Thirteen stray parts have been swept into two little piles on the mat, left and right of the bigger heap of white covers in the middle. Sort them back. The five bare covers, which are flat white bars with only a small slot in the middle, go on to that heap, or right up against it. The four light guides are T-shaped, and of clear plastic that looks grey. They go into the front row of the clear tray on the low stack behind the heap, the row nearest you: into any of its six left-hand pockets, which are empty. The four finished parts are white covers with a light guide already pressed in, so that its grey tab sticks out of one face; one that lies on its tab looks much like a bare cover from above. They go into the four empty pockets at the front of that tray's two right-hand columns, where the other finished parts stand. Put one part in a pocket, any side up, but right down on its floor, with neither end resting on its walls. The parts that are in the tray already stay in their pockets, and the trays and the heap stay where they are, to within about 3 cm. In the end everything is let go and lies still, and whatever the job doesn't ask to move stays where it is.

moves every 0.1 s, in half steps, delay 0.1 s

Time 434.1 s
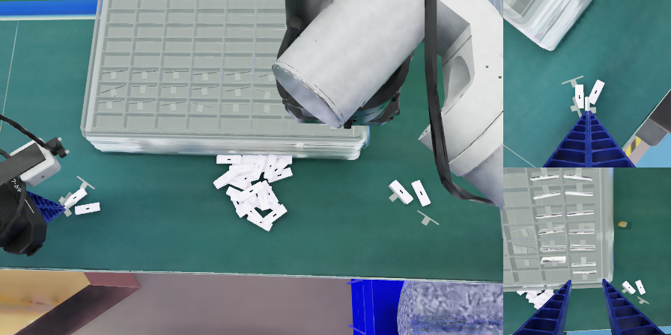C574 R514655307502598521600500492043e555585248 L418672283529594520559500419003e341590252

R547496459498524500500 L607436535504524498498
R551508454500524500500 L626434545506528496498
R549518454500524502500e535476449 L626438545506528496498e601510569
R549534452498526500500 L630448547508528495498e609512560
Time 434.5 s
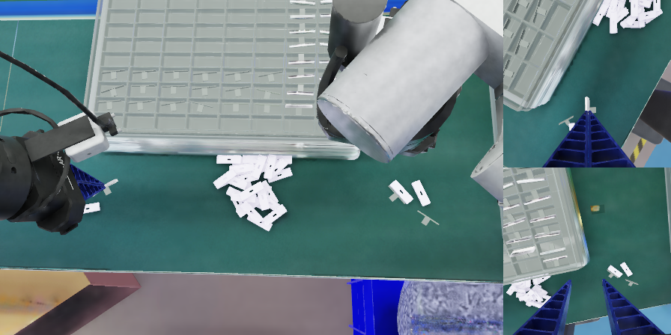C574 R524654299505598520597500475043e561581239 L440660289534593517543500410003e355591265

R551544454500526500500 L629460545506528496498
R549548452500524500500 L628472545506528498498
R553548452500526498500 L628480545508526495498
R551548452500526500500 L627484541508528495498
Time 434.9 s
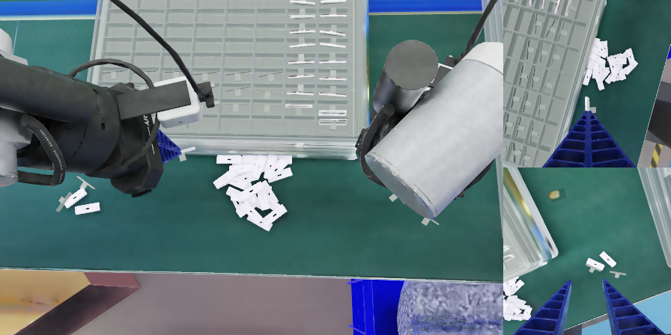C574 R535663290509598519590500457043e566578229 L467653298540591513522504403003e378591275

R551550450500526500500 L625486543506528496498
R543546459500522500500 L619500544506524496498e618492498
R532544468500516500500 L613516542508520495498e619494486
R521530484500510498500 L576516529504512498498
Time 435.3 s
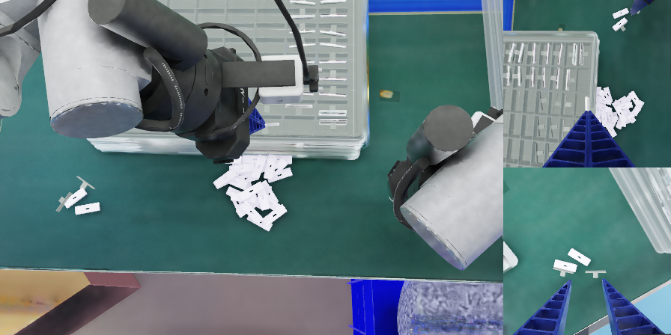C574 R544672281512598518582501442043e568577222 L494652305546588508501509400003e401589277

R509520491 L537512519502506500498
R500510498 L513506511
R500504500 L504498504
L500496502
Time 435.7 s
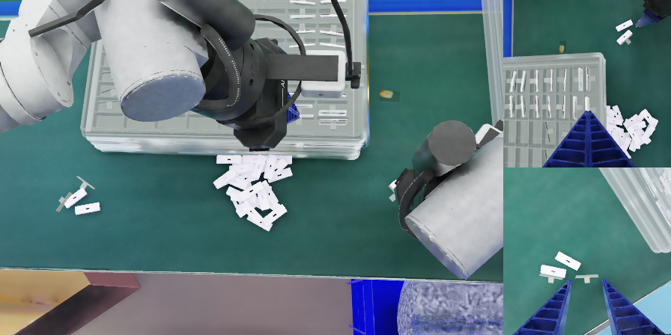C574 R546675280513598517580500440043e568578220 L501654308547588507496511401003e412588275

L502496502
hold
hold
hold
hold
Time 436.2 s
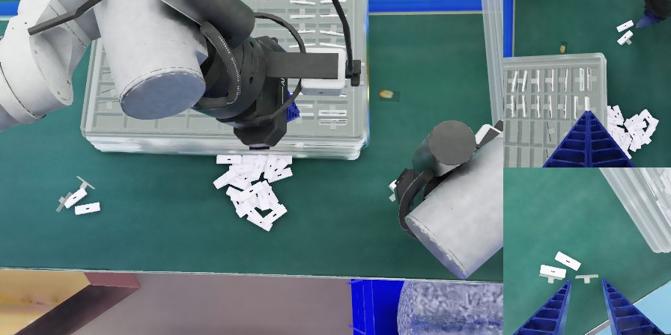C574 R546676280513598517580500440043e568578220 L502654308547588507496511401003e412588275

hold
R500504500 L500504500
R500506500 L500508500
R500508500 L498512498
R500508500 L498512498
R500508500 L498514500
